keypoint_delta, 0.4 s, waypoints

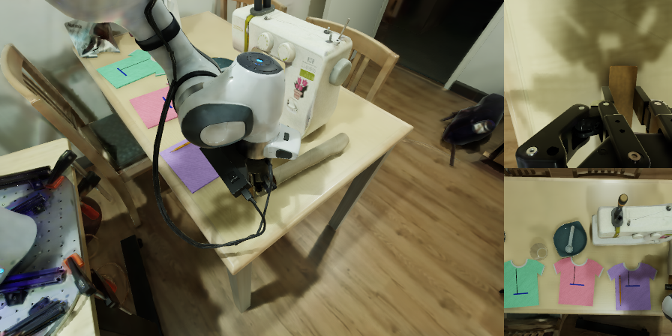R 12 527 351, -1 100 1, -57 -1 82, 25. Camera 552, 1 78 62, 100 -1 0

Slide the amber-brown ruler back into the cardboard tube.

R516502514486499519516500478
